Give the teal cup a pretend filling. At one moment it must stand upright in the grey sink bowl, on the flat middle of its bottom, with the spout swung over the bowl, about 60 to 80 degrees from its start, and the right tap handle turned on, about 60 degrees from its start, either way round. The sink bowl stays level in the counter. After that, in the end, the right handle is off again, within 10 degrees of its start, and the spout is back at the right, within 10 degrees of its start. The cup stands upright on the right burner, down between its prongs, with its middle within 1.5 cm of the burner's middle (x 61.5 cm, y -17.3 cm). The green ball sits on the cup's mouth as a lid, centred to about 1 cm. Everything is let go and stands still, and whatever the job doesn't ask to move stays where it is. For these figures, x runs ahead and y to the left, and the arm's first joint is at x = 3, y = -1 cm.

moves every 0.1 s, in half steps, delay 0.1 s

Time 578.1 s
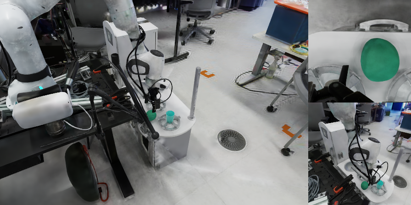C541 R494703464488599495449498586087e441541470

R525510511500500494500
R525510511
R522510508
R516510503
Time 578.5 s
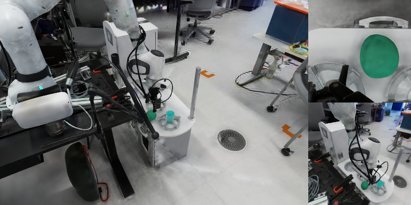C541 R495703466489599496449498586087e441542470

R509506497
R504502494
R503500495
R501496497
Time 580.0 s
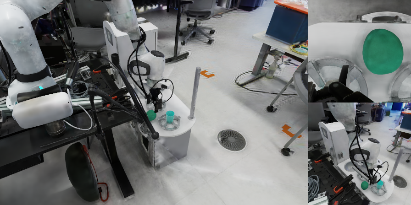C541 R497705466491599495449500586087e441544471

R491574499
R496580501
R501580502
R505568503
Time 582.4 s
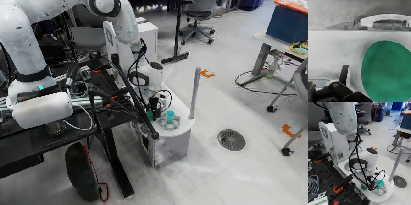C541 R495720465491599495449499586087e444557470

R498498501498498501460
R497498499498498501460
R499498498498500501460
R499498496498500501460
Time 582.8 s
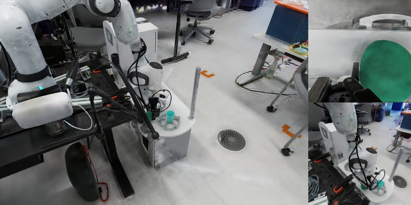C541 R495720466491599495449499586059e444557470

R500498494498500501460
R499498496498500501460
R499498496498500501460
R497500499501500502460
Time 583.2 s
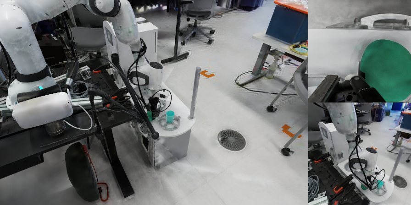C541 R496720465491599495448500586051e444557470

R496500499
R496500499
R496500499
R496500499
R496476499
R498454501
R504422499
R508398499
R516396497501486502490
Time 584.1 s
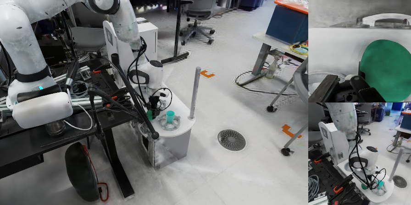C541 R497716465491599495449500586051e443554470

R517406494501472502490
R522422491499458503490
R529436486499452503490
R537446485499448503490
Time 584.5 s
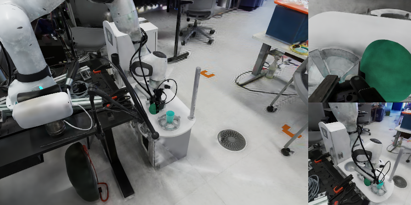C541 R501704464492599493438500578051e442544469

R544450485501446502490
R550452485501444502490
R557452487503444503490
R561458488503444503490
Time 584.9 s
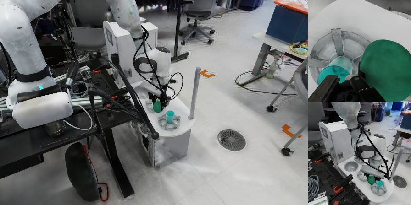C541 R507698461494599490419501559051e442541468

R564462489503446503490
R549474494503462501490
R545488496503472501490
R542500499503478501490
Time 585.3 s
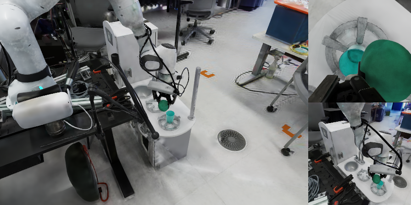C541 R515693458496599489408501539051e443539464

R542504501504482501490
R539508502504486501490
R535516503504490501490
R531520504503494501490
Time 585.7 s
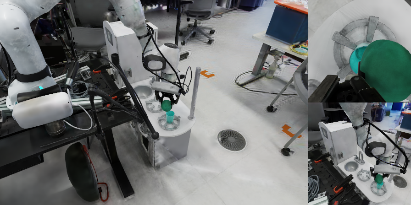C541 R518692457496599489405500532051e444540463

R530524507
R530524509
R532524506
R530522507
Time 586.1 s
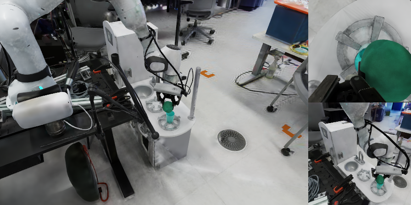C541 R520694456496599488405500531051e445542462

R525516506
R522512508
R518510509
R518508509
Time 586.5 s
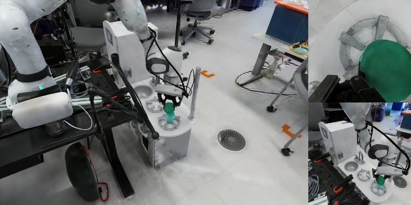C541 R522695456496599488405500531051e446544462

R516506509
R513506508
R508506506
R505504503
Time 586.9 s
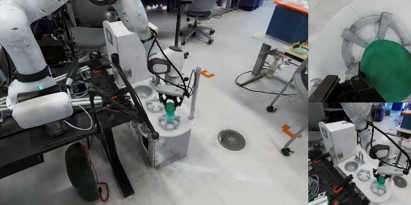C541 R523696457496599489405500530051e446546461

hold
hold
hold
hold
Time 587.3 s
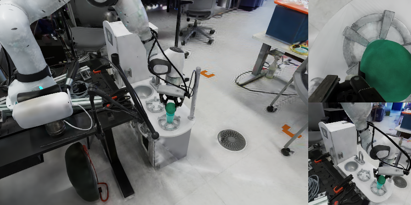C541 R524697457496599490404499529051e447547461

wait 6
R497504499
R497512499
R500518500
R500524500
R503528501
R507530502
R509524501
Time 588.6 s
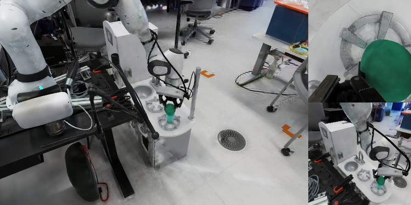C541 R523699457495599489404499529051e447548461

R511518501
R511512501
R509508501
R509506501501502497536
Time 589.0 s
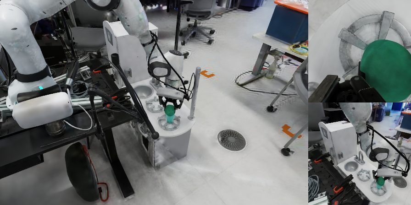C541 R523701457495599489404499529051e447550461

R507506502501502497536
R507506502501502497536
R504506501501502497528
R504504501501502497519
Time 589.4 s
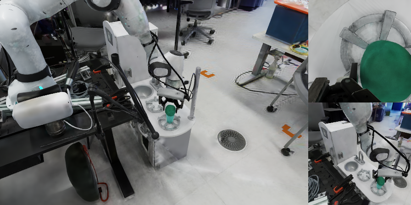C541 R524701457495599489404499529072e447550461

R503502501501500497510
hold
hold
hold
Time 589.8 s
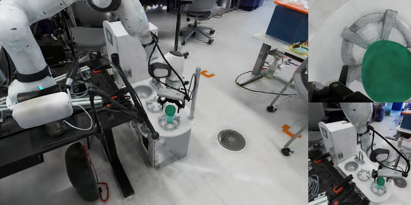C541 R524701457496599490404499529087e448551460

hold
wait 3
R498478501
R499458503
R496418506
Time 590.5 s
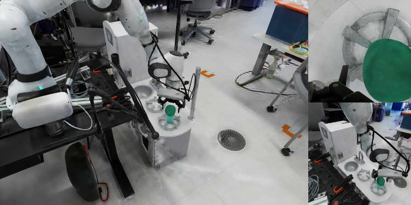C541 R525701457497599490404500529087e447550460

R491382509
R478360509
R460352507497500505500
R450374502496500508500
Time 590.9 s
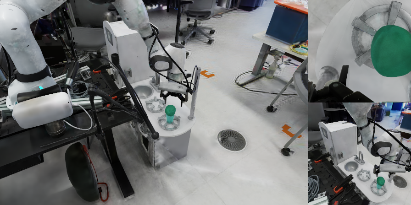C541 R528689459500600492404503529087e445542460

R445398499497500509500
R449434494495500510500
R458460489494500508500
R466476486494500508500
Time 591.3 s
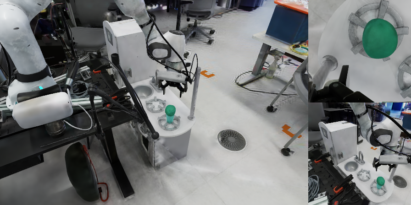C541 R525677461500600492405502530087e441531461

R472484486494500506500
R475484489494498506500
R480482490496498506500
R483482493496500506500
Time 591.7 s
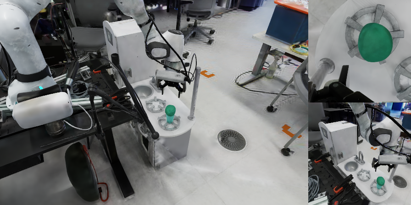C541 R523676460498600491404501529087e440529461

R489484497
R493490498
R496496501
hold
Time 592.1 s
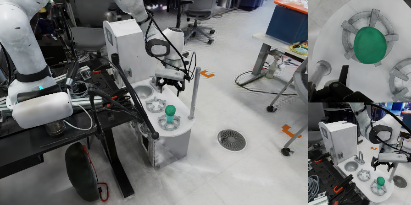C541 R521674460496599490404499529087e439528461

R500504500
R502504499
R504504501
R504504501
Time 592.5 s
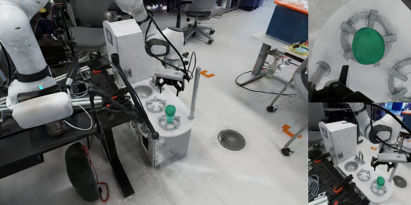C541 R521674460496599490404499529087e439527461

R504504501
R504504501
R504504501
R504504501
R504504501
R504502501
R504502501
R504502501
R504502501
R504502501
R504502501
R504502501
R504502499
hold
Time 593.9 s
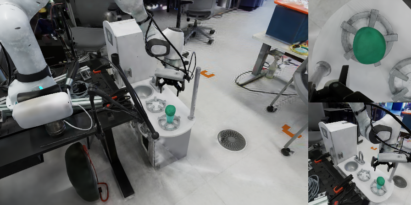C541 R521674460496599490404499529087e439528462

done
